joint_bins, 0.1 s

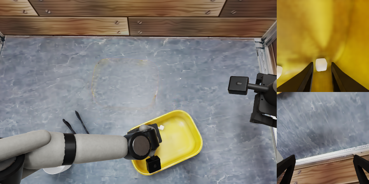R joints -74 66 -78 -97 11 35 -63, 423 -333 207, -1 0 -100, 96 -27 -1, 89. L joints -60 13 -98 -90 -39 16 -75, 347 5 24, 10 31 -94, -36 90 26, 27. Camera 254 -24 777, 33 4 -94, 4 -100 -3

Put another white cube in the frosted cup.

128 128 128 128 128 128 128 253 128 128 128 128 128 128 129 63
